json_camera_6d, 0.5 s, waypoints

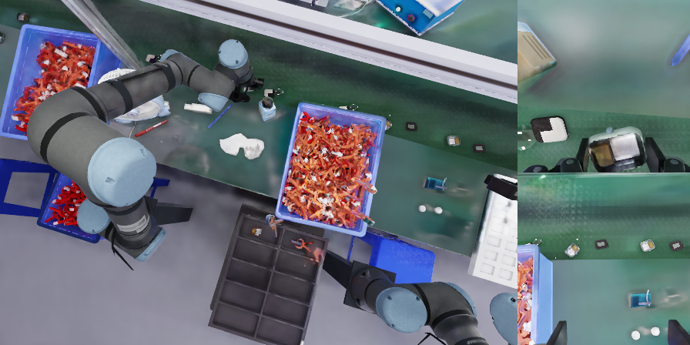R 572 26 589, 12 -32 94, 96 29 -3, 88. L -42 -338 1004, 10 -5 99, -97 -22 9, 53. Camera 1008, 0 -15 -99
{"right": {"position": [0.572, 0.026, 0.589], "rotation": [0.263, -0.903, -0.340, 0.957, 0.288, -0.025], "gripper": 0.088}, "left": {"position": [-0.042, -0.338, 1.004], "rotation": [-0.218, 0.974, 0.067, -0.971, -0.223, 0.085], "gripper": 0.053}}

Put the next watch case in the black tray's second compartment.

{"right": {"position": [0.572, 0.026, 0.589], "rotation": [0.263, -0.903, -0.340, 0.957, 0.288, -0.025], "gripper": 0.088}, "left": {"position": [-0.079, -0.259, 0.914], "rotation": [-0.167, 0.981, 0.101, -0.917, -0.193, 0.349], "gripper": 0.014}}
